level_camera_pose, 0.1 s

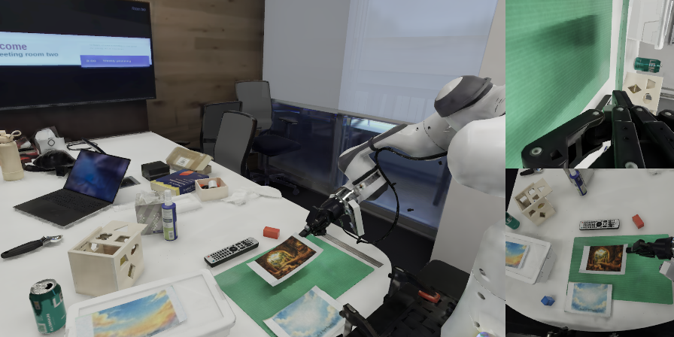R 180 557 912, -76 43 -49, -35 -90 -25, 1. Camera 662, 1 34 94, 100 -2 0
R545639478424543451465410475001

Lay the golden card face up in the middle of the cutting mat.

R549646482428545447466411471000
